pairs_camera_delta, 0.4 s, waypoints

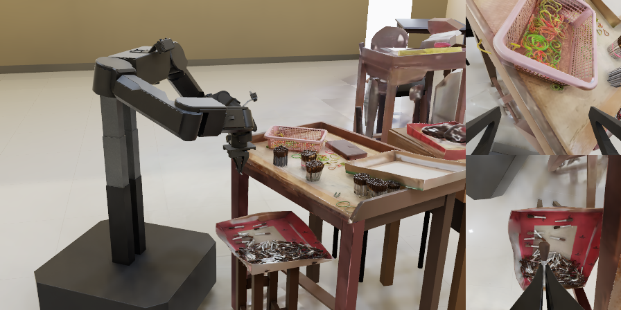R 24 52 1887, 2 94 33, 93 -14 33, 2. L 85 -109 2138, 72 69 -6, -5 -3 -100, 99. Camera 695, 0 -94 -34

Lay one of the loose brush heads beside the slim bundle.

R: position x=-14 y=-44 z=+19 rotation rx=-0.7 ry=+19.5 rz=+8.3 grip=-2 | L: grip=-1
